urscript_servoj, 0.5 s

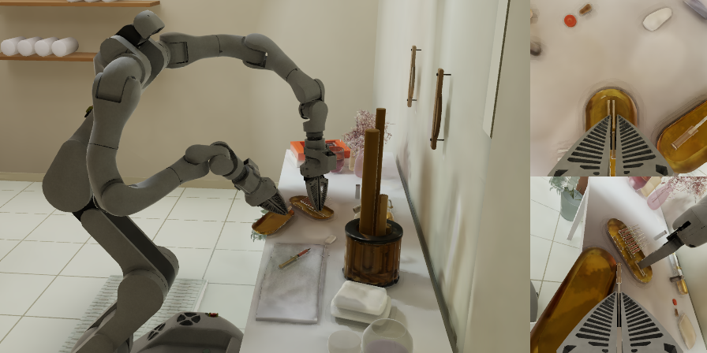R joints -61 -25 -36 -133 -59 -34 56, 428 50 52, 53 49 -69, 81 -5 59, 2. L joints -43 34 115 -83 -85 60 -9, 537 150 29, 7 -8 -99, -80 -59 -1, 6. Camera 552 -1767 836, -10 93 -34, 99 10 0
servoj([-1.0579, -0.4318, -0.6351, -2.3229, -1.0234, -0.5965, 0.9803]) # right
rq_move(250) # right
servoj([-0.7482, 0.5864, 2.0116, -1.4530, -1.4782, 1.0484, -0.1645]) # left
rq_move(243) # left

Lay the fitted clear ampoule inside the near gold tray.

servoj([-1.0696, -0.3726, -0.7051, -2.3414, -1.1544, -0.7431, 1.0543]) # right
rq_move(255) # right
servoj([-0.7664, 0.5791, 2.0470, -1.4520, -1.5022, 1.0265, -0.1623]) # left
